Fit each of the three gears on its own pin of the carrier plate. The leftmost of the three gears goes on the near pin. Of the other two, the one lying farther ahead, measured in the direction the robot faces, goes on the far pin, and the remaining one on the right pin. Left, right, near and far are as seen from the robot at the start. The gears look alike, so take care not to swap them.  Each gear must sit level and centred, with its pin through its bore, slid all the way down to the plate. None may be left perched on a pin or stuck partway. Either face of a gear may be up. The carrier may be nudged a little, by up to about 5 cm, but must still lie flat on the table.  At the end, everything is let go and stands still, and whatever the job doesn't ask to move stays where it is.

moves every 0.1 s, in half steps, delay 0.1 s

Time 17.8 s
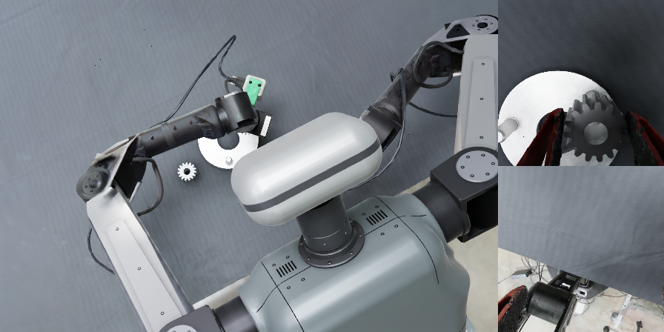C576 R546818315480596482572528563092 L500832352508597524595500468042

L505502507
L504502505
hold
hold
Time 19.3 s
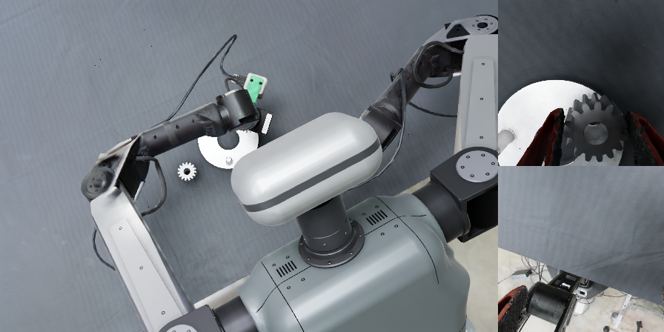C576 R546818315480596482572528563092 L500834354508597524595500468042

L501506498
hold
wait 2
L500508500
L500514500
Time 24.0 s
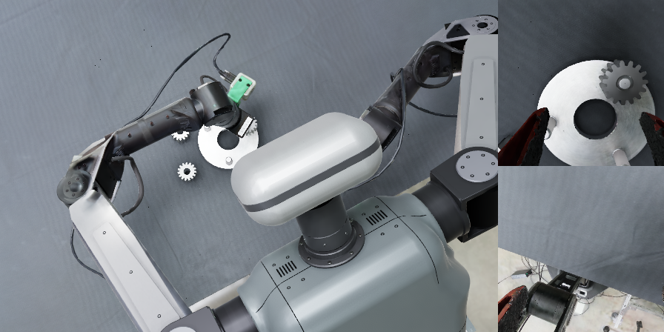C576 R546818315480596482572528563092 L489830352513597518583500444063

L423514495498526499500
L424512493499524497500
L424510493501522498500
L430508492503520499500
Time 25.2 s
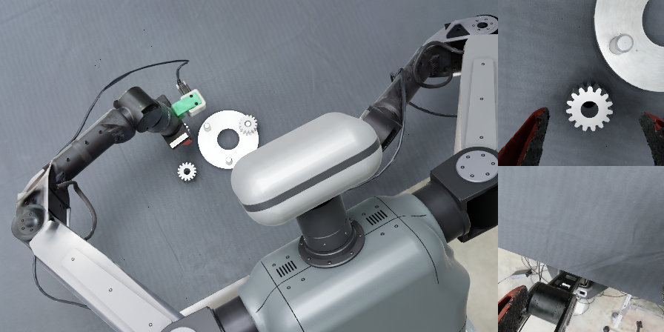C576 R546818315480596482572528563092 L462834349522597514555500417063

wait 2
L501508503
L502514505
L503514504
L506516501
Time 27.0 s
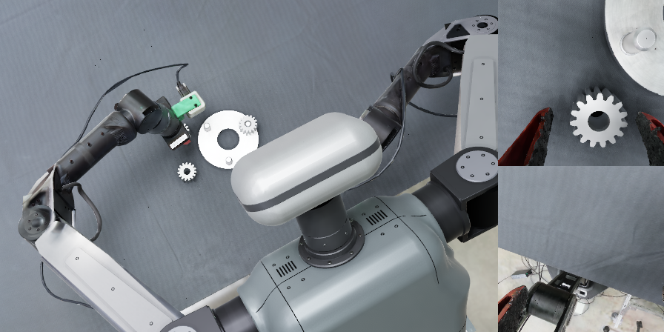C576 R546818315480596482572528563092 L462840350522597514555500417058

L505514498
L505514498
L505512498
L504508500
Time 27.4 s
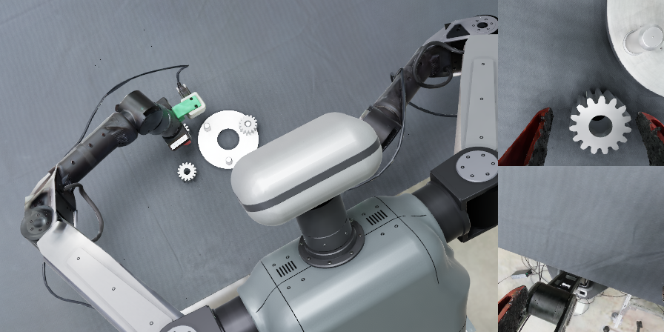C576 R546818315480596482572528563092 L462841350522597514555500417058

L504504500
L504504500
L503504499
L504504500
L503502499
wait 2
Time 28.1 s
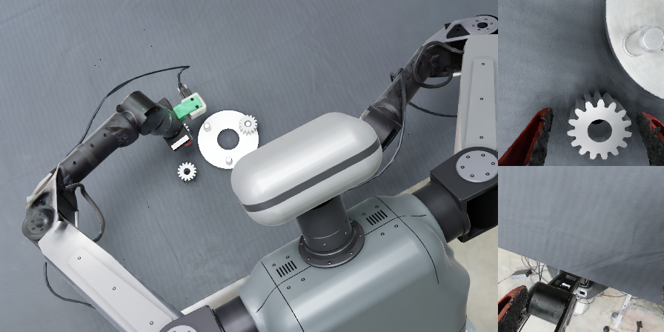C576 R546818315480596482572528563092 L462842350522597514555500417058

hold
L501500498500500500460
L501500498500500500460
L498500499500500500460
L498500499500500500460
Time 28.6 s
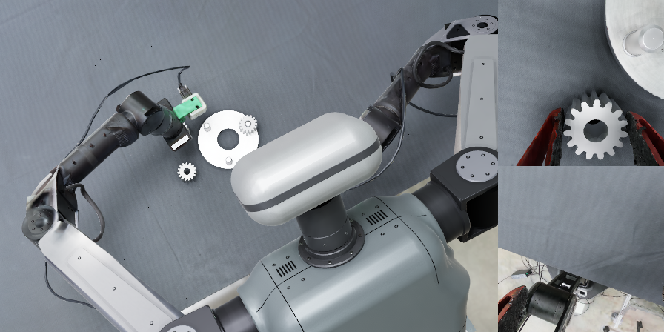C576 R546818315480596482572528563092 L462842350522597514555500417042

L500500500500500500460
L500500500500500500460
L500488500
L500476500
L500468500
L497460505
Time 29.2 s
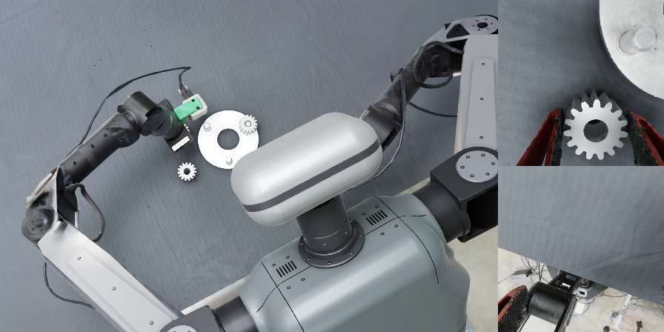C576 R546818315480596482572528563092 L463841349522597513555499416042

L494456508
L495468509
L496470507
L497466505
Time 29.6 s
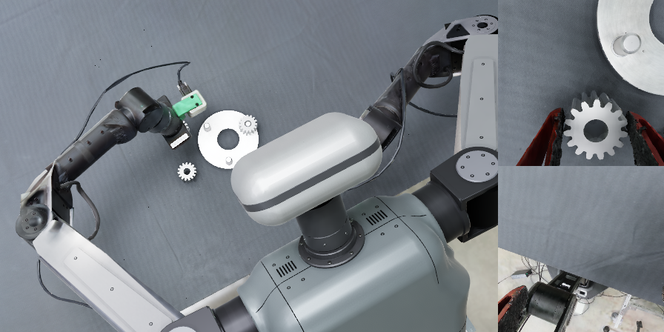C576 R546818315480596482572528563092 L463836349522597513555499416042

L497460505
L494456506
L494456506
L494470506
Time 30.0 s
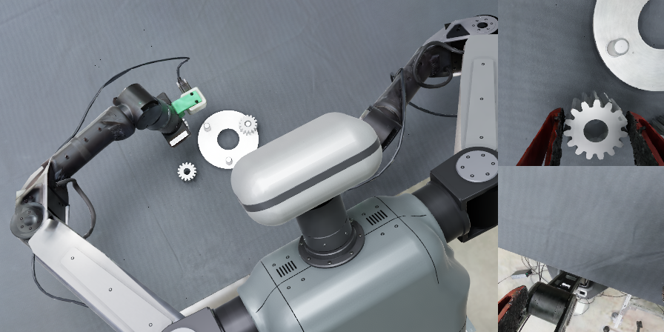C576 R546818315480596482572528563092 L463830349522597513555499416042

L496482507
L498490504
L498490504
L498490504
L498490504
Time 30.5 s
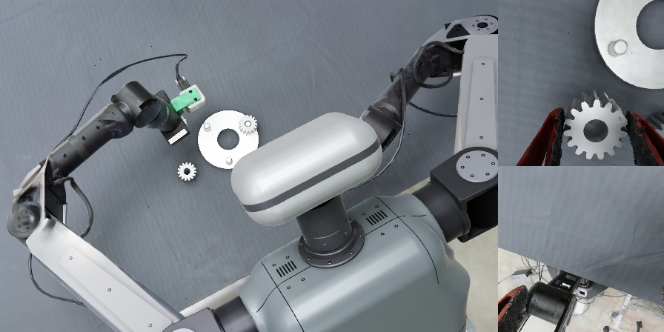C576 R546818315480596482572528563092 L462829349522597514555500416042

L498492504
L499496502
hold
hold
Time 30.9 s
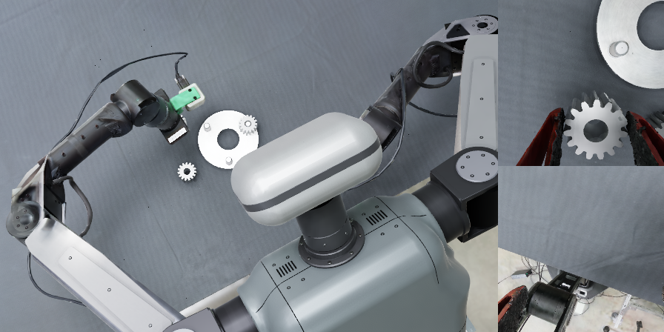C576 R546818315480596482572528563092 L462828350521597514555500416042

hold
L503500499
L505502498499494502490
L511506497497486501490
L515508497498480504490
L523512494498476504490
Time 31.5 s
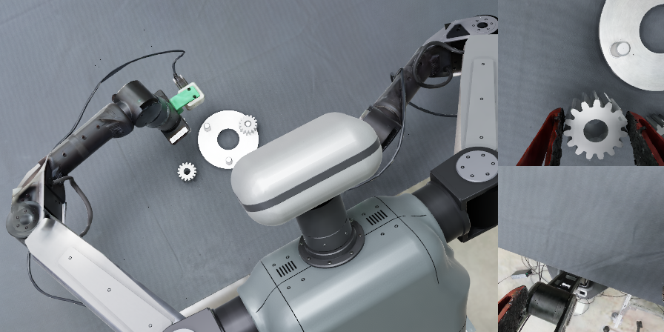C576 R546818315480596482572528563092 L462828349519597514562499422042

L533512493497474501490
L536512492497472501490
L536512492499470502490
L538510493502470501490
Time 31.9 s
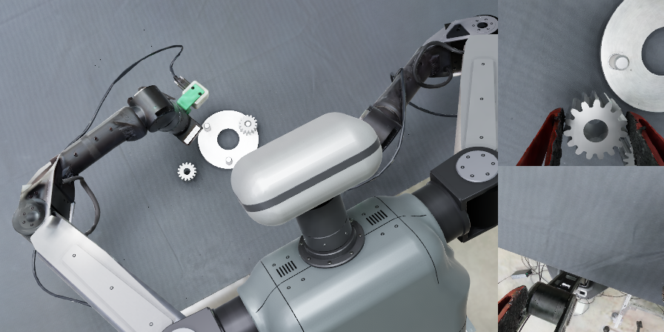C576 R546818315480596482572528563092 L466829348514598517578499438042

L537510495503470499490
L534508496504472497490
L531506496504474497490
L527504496504478497490
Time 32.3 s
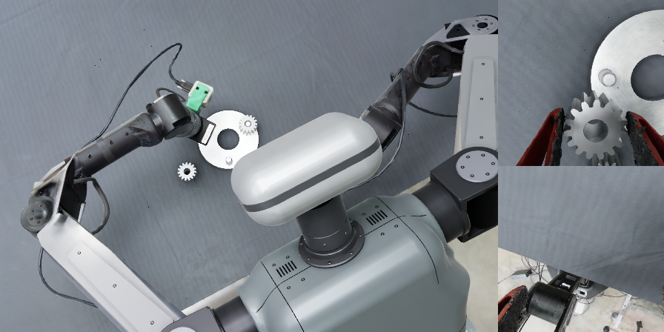C576 R546818315480596482572528563092 L471830348510597522591500459042

L524504497503486499490
L517504498503494499490
L512504499
L507504499
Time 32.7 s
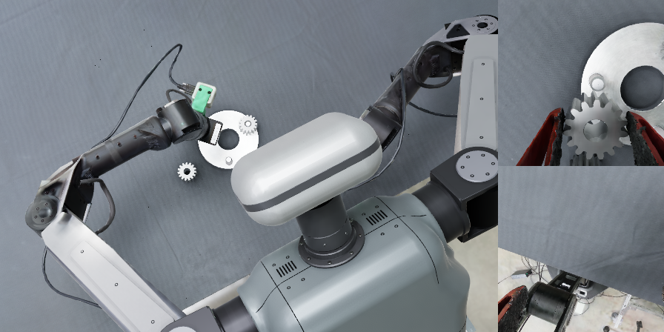C576 R546818315480596482572528563092 L474830347508597524595500468042

L506504501
L506504501
L504502500
hold
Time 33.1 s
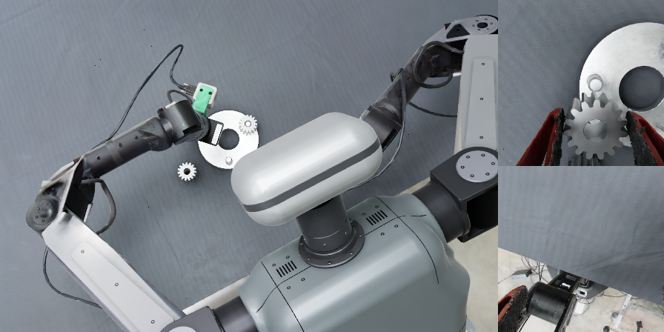C576 R546818315480596482572528563092 L475830347508597524595500468042

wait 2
L503502504
L503502506
L504504509
L504504509
L504504509
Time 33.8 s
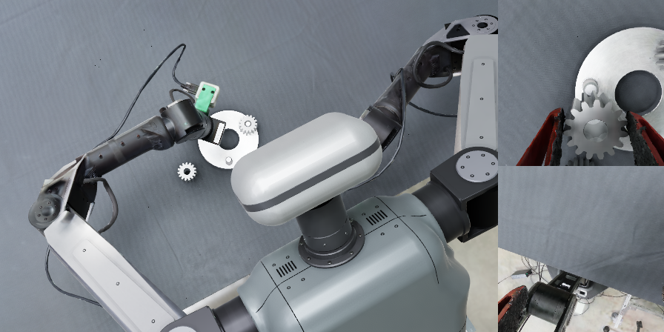C576 R546818315480596482572528563092 L476831348509597524595500467042

L504504509
L504504509
L502504508
L502504508
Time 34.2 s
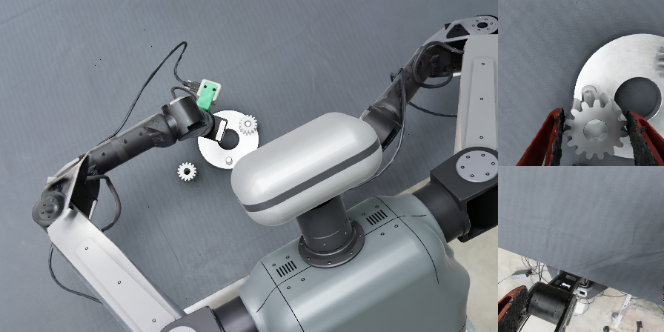C576 R546818315480596482572528563092 L477831350509597524595500468042

L501502510
L501502510
L502502508
L502502505
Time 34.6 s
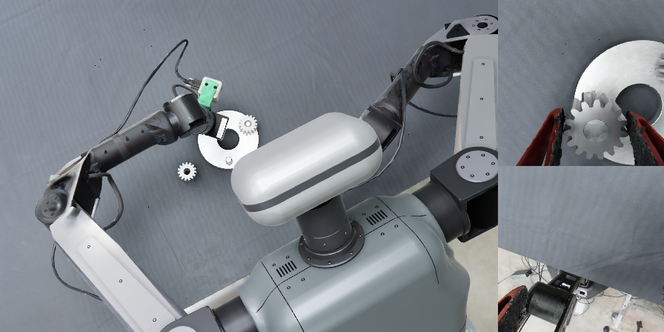C576 R546818315480596482572528563092 L477832351509597525595500468042

hold
hold
hold
hold
hold
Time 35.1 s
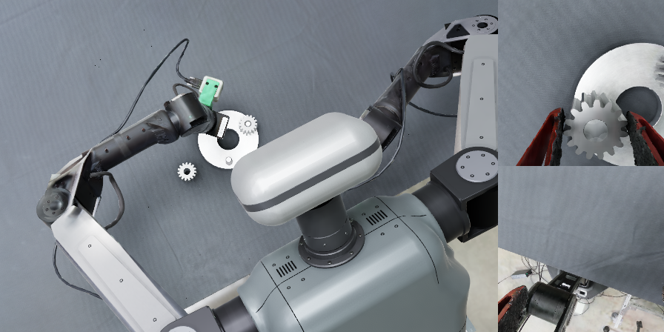C576 R546818315480596482572528563092 L477832352509597525595500468042

hold
L499502502
L497502501
L497504501
L496504503
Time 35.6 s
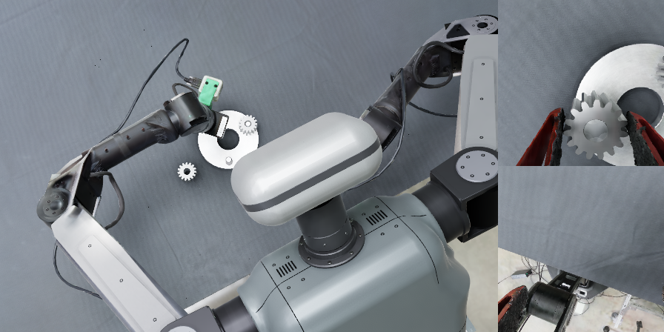C576 R546818315480596482572528563092 L477832352509597525595500467042

L496506503
L497508501
L500508500
L501508503
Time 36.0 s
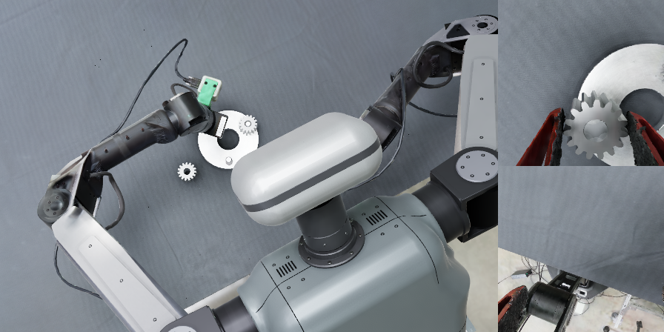C576 R546818315480596482572528563092 L477834352509597524595500467042

L501508503
L502510501
L500508500
L500504500
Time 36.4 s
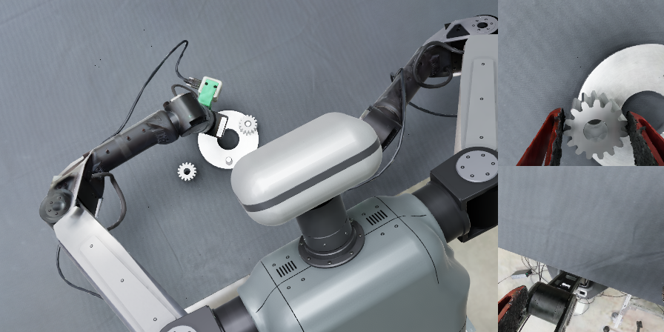C576 R546818315480596482572528563092 L477835352509597524595500467042

hold
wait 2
L499510502
L500522500
L501524498
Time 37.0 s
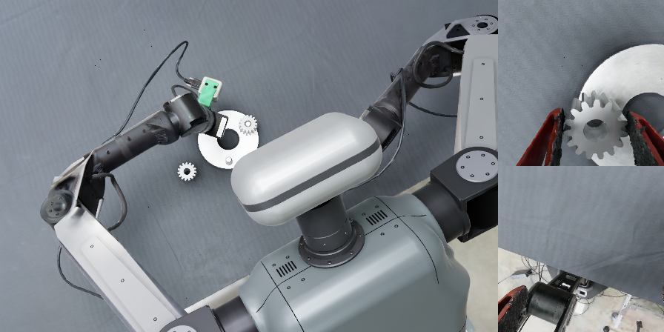C576 R546818315480596482572528563092 L477836353509597525594500467042

L501520498
L500512500
L500508500
L500504500500500500514
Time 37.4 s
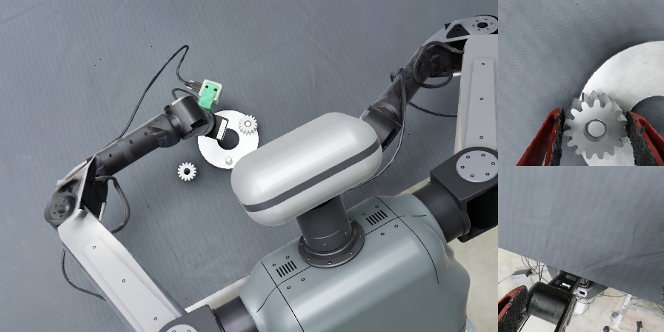C576 R546818315480596482572528563092 L477840352509597524595500467042

L500502500500500500512
L500502500500500500510
hold
hold
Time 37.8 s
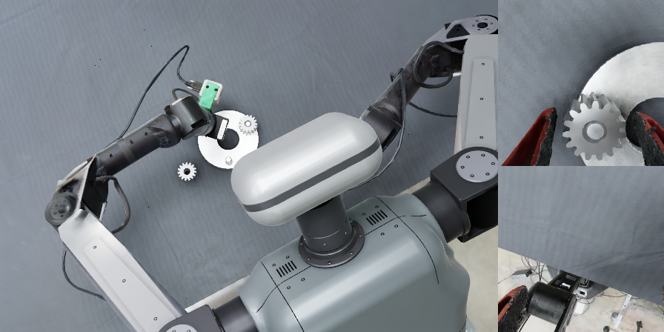C576 R546818315480596482572528563092 L477840353509596525594500467053

hold
L499490497499498502511
L498476499499498502511
L499468502500500500506
L501464503
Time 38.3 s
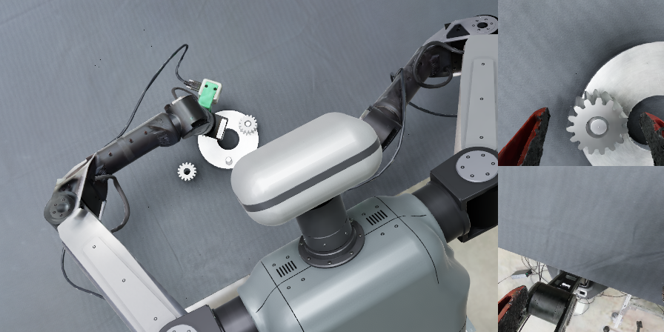C576 R546818315480596482572528563092 L477838353508597524595500468063

L497464501
L498464499
L496470500
L496482500
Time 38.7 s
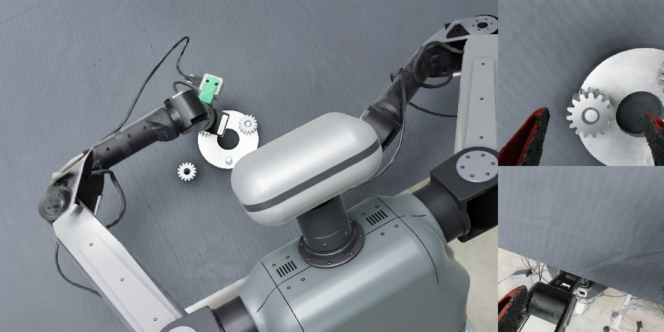C576 R546818315480596482572528563092 L477832353508597525594500467063

L496492500
L497498496
L497500496
L497500496
L497500496
hold
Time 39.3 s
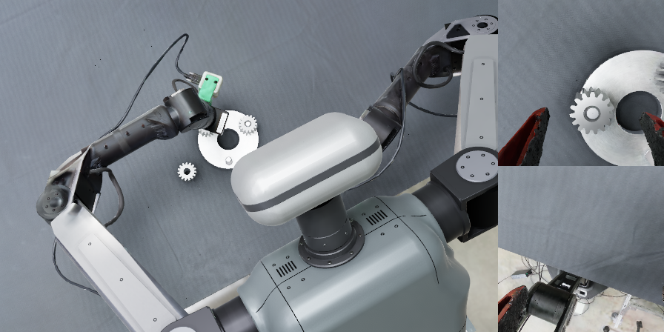C576 R546818315480596482572528563092 L477830353508596525594500467063

hold
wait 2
L492502485
L474510447
L451520401
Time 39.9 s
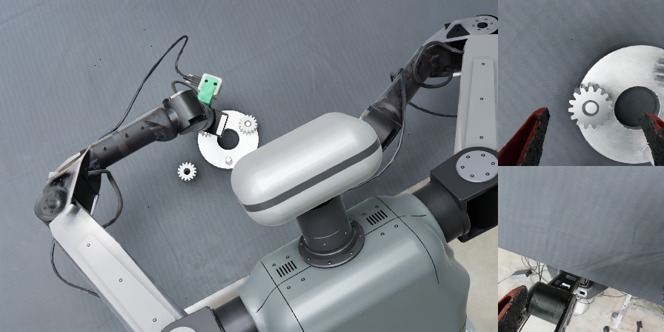C576 R546818315480596482572528563092 L477830351509596525594500467063

L437526368
L439524368
L456516404
L475510453
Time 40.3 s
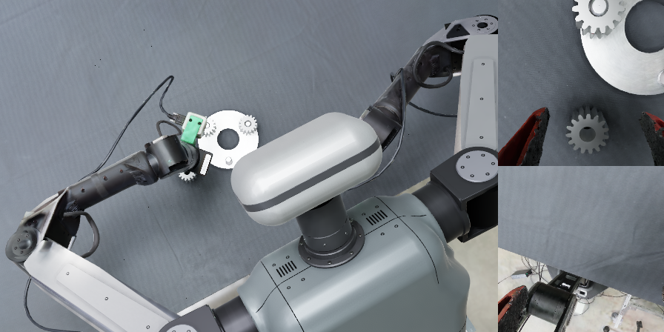C576 R546818315480596482572528563092 L468832330509596525594500467063

L491506486
hold
hold
hold
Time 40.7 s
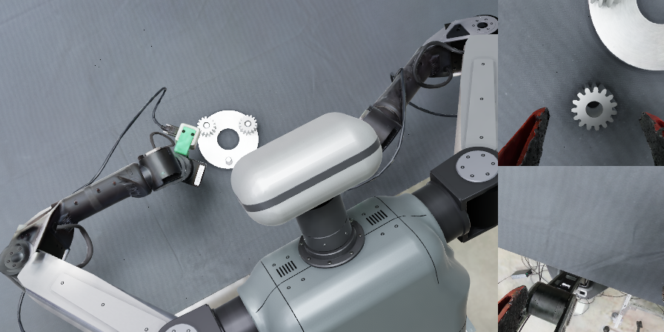C576 R546818315480596482572528563092 L466833326508597525595500468063

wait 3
L502508501
L502514501
L502516501
L502516501
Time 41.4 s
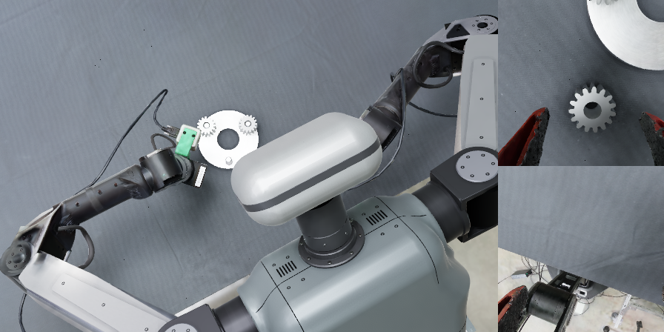C576 R546818315480596482572528563092 L466834326508597525595500468063

L502516501
L502516501
L502514501
L502512501500500500494
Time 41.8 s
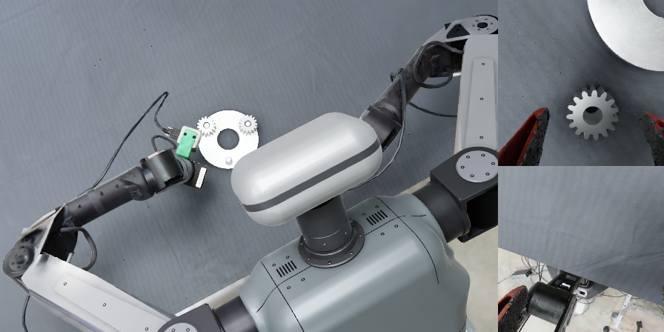C576 R546818315480596482572528563092 L466837326508597525595500468063

L502510501500500500494
L502510501
L501510503
L501510503
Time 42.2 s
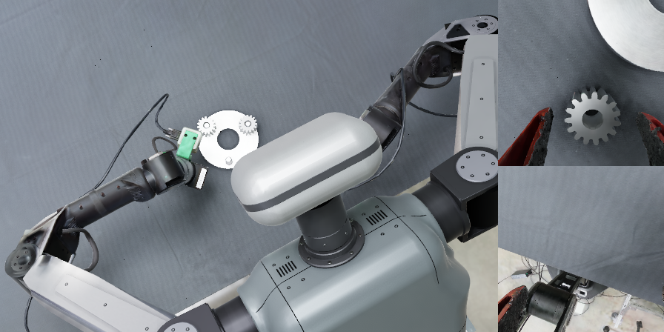C576 R546818315480596482572528563092 L466839326508597525595500468058

L501508503
L502510501
L500510500
L500510500
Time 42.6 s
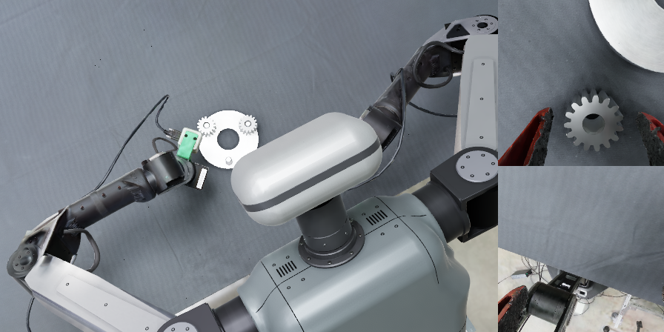C576 R546818315480596482572528563092 L467840326508597525595500468058

L499510502
L501512503
L502510501
L502506501
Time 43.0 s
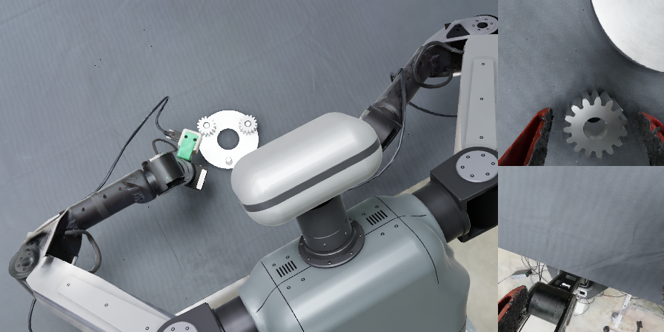C576 R546818315480596482572528563092 L466842326508597525595500468058

hold
hold
hold
L499500502500500500460
L499500502500500500460
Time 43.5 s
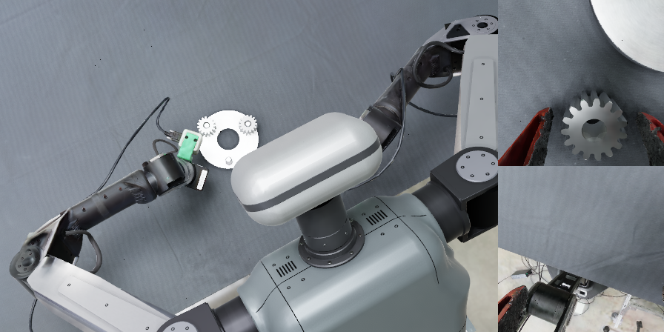C576 R546818315480596482572528563092 L467843326508597525595500468051

L502500501500500500460
L502500501500500500460
L500500500498500499460
L500500500498500499460
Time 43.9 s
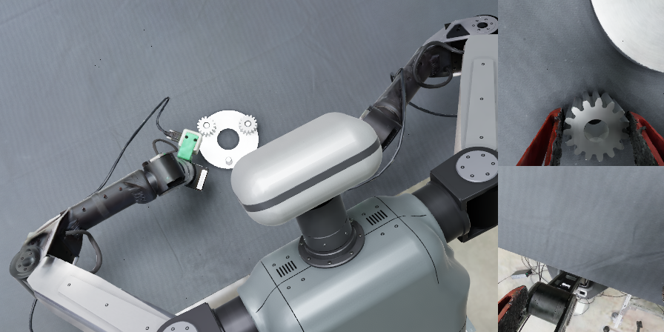C576 R546818315480596482572528563092 L466843326508597525595500468042

L499488502
L500476500
L501468498
L497460505
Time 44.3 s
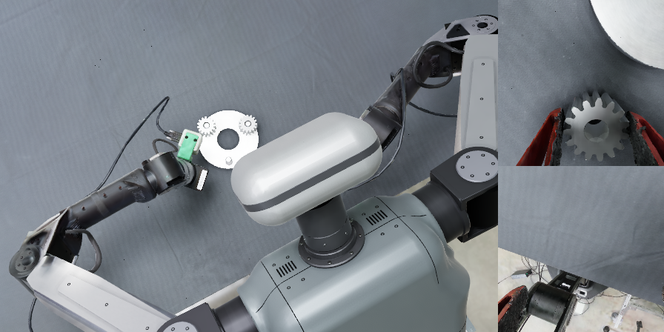C576 R546818315480596482572528563092 L467842325508597523595499468042

L494458506
L494462506
L493474505
L494486503
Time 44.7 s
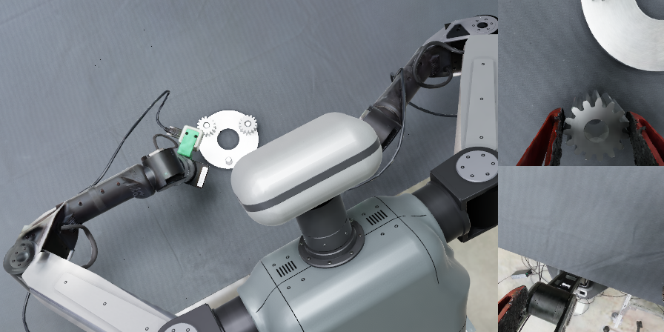C576 R546818315480596482572528563092 L467836326509597524595499468042

L495492502
L496494500
L496494500
L496494500
L497494501
hold
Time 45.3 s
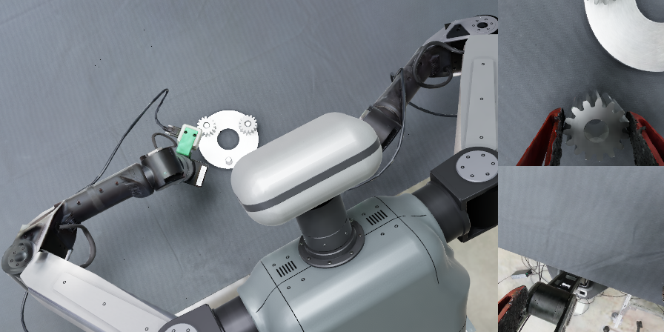C576 R546818315480596482572528563092 L467835326508597524595500468042

hold
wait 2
L528496503
L587484508
L641470512
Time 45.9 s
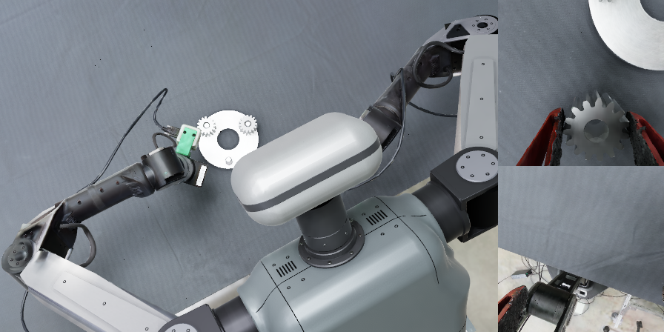C576 R546818315480596482572528563092 L468834326506597523596501471042

L645468512505510496490
L591480508505512496490
L535494503503506499490
hold
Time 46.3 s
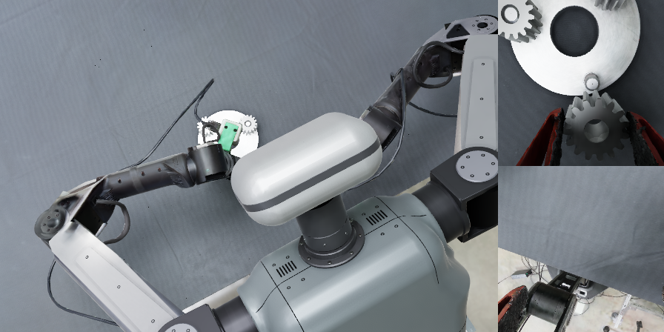C576 R546818315480596482572528563092 L488829327508597524595500468042

hold
L504502500
L504502500
hold
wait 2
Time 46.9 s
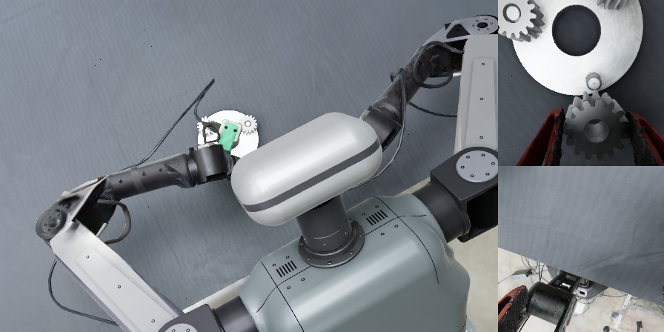C576 R546818315480596482572528563092 L487830327508597524595501468042

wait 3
L501502503
L501506507
L504506509
L502506508
L502506508
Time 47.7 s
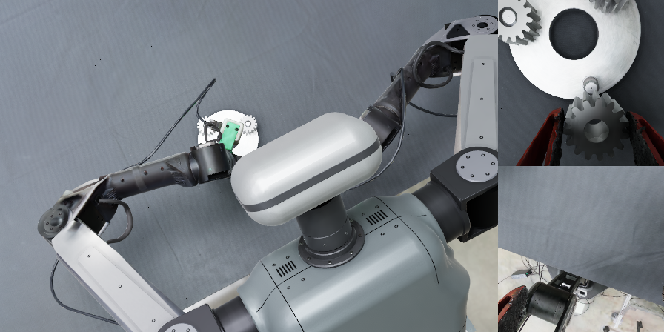C576 R546818315480596482572528563092 L488830328508597524595500468042

L502506508
L502506508
L505506507
L505506507
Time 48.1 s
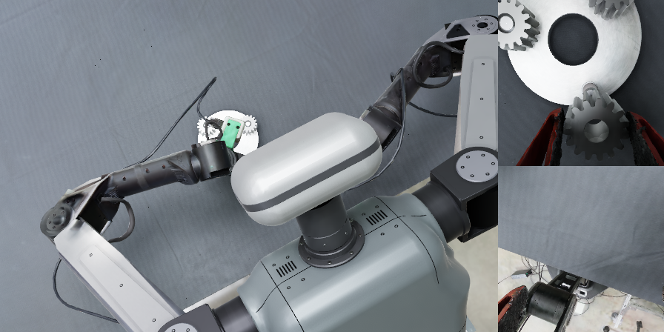C576 R546818315480596482572528563092 L489831330508597525595500469042

L502506508
L502504508
L502504508
L502504508
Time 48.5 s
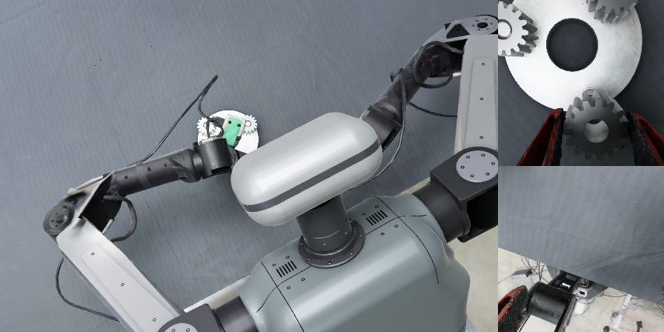C576 R546818315480596482572528563092 L489832331508597524595500469042

L502504505
hold
hold
hold
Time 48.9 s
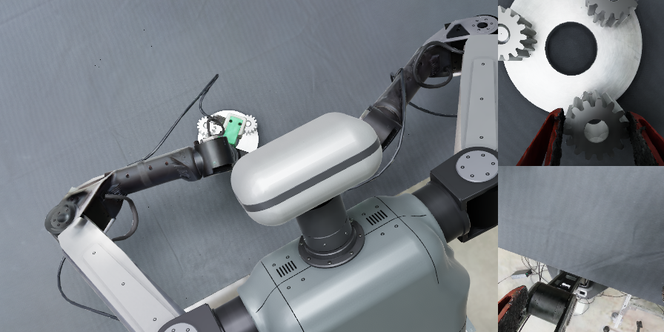C576 R546818315480596482572528563092 L490833332508597524595500468042

hold
L497502501
L495502502
L492502502
L490504501
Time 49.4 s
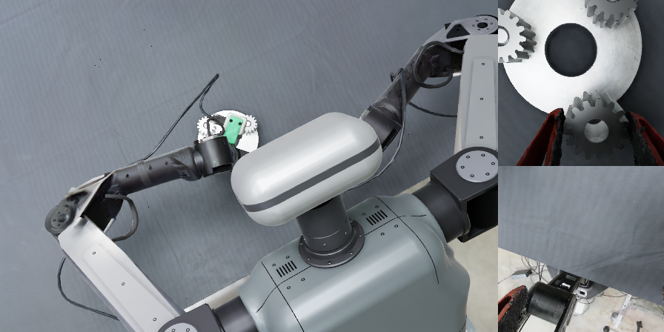C576 R546818315480596482572528563092 L490833332508597525595500468042

L493506501
L493508501
L496510500
L497510501
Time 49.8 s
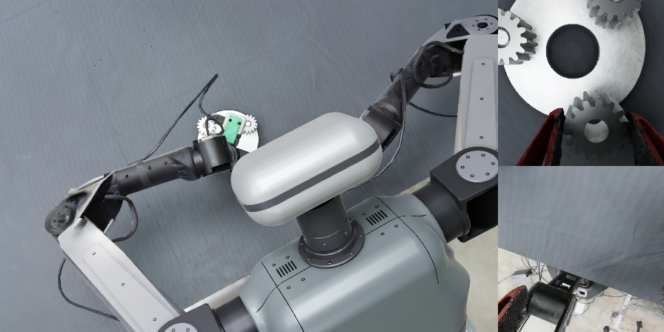C576 R546818315480596482572528563092 L489834332508597525595500468042

L497510501
L498510499
L496508498
L496504498
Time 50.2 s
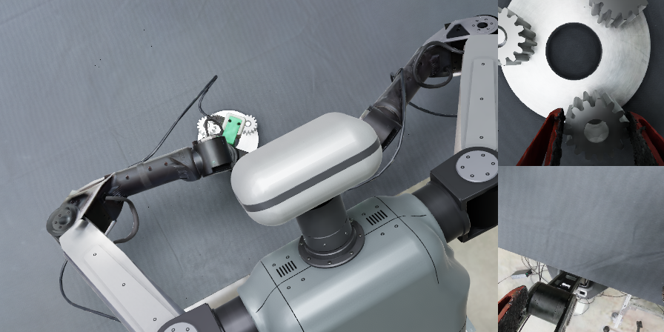C576 R546818315480596482572528563092 L489835333508597525595500468042

L496502500
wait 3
L498506499
L498512499
L498516499
